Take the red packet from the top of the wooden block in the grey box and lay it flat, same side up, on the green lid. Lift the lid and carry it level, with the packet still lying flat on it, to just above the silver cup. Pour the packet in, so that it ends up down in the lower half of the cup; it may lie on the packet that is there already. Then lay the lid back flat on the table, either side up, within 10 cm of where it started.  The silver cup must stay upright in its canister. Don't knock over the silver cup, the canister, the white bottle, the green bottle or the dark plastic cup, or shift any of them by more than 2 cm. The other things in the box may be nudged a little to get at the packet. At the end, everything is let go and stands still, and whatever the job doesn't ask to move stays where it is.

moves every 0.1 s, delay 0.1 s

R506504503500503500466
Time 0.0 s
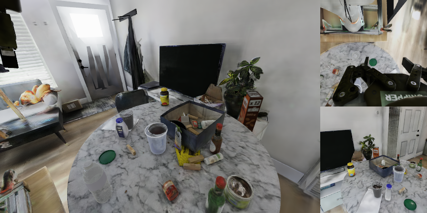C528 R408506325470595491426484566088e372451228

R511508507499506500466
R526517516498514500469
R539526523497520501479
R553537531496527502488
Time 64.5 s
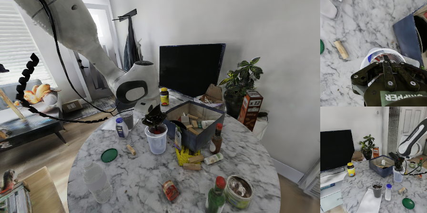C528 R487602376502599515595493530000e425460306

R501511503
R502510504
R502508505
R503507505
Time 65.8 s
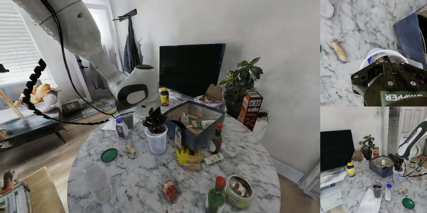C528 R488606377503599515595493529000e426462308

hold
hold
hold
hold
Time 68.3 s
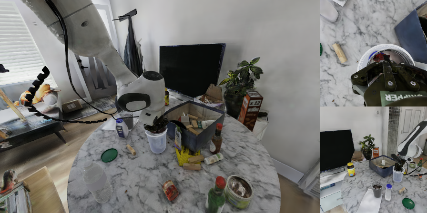C528 R488609376495596527596497529000e434463304

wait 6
R500500500
R501500499
R501497498
R501495496500500501500
R501491494
R501487492
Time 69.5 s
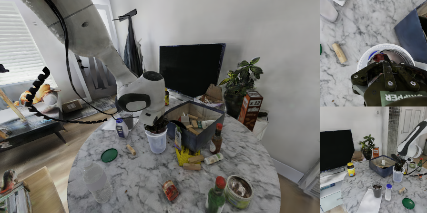C528 R488609376495596527596497529000e434463304

R501477490499500502500
R500467488
R499455487498499502500
R497447486497499502500
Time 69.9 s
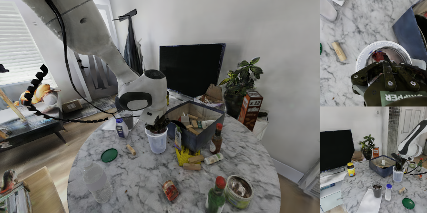C528 R490606374494596527596498529000e433462302

R495442484497499502540
R492440481497499502540
R492440477498500501540
R492440474498500501540
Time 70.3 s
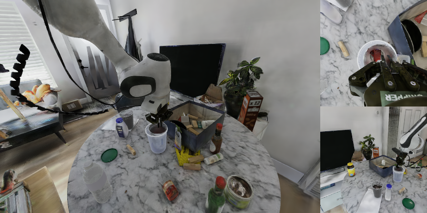C528 R492592373493596527596499529015e429456296

R491450474498500501540
R490459476497500501540
R488474481497500501540
R488484485497500500540
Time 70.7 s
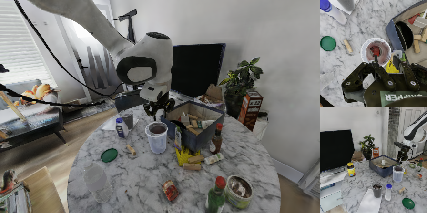C528 R494579369493596527596499529050e423451290

R489491487498499500533
R489493488498499500524
R490493489498499500516
R491492490498499500507
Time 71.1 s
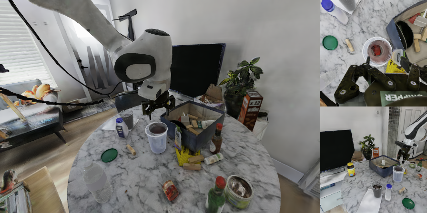C528 R493579368492596526596500529084e422449288

R492491492
R494493494
R496495497
R499499498
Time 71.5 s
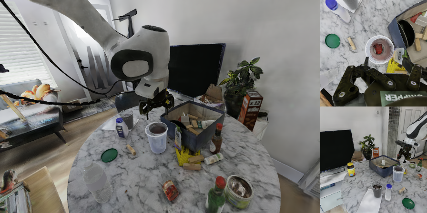C528 R491576366492597525595500530088e420448286

hold
R501503501
R502502502
R502502502
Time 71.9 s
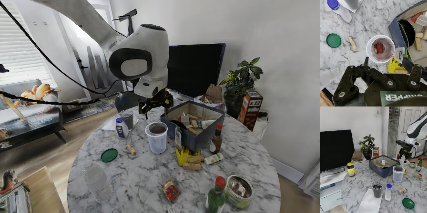C528 R490576365492597525595500530088e420448286

R502502502
R502502502
R502502502
R502502502
R502502502
R502501502
R502501502
R503500503
R502500502
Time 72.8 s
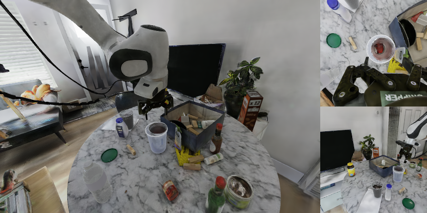C528 R490576365492597525595500530088e420448286

R502500502
hold
hold
hold
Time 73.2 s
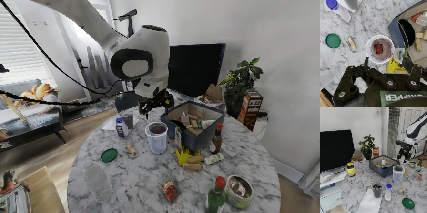C528 R491576366492597525595500530088e420448286

hold
hold
hold
hold
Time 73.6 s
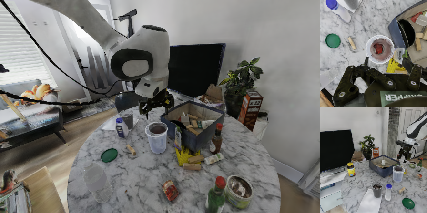C528 R491576366492597525595500530088e420448286

hold
hold
hold
hold
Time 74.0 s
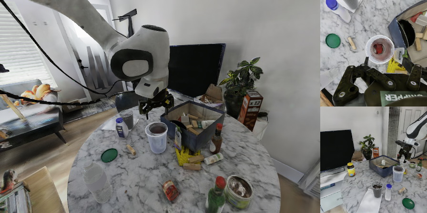C528 R491576366492597525595500530088e420448286

hold
hold
hold
hold
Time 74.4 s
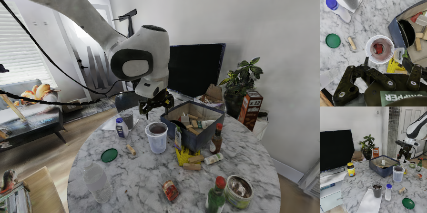C528 R491576366492597525595500530088e420448286

done
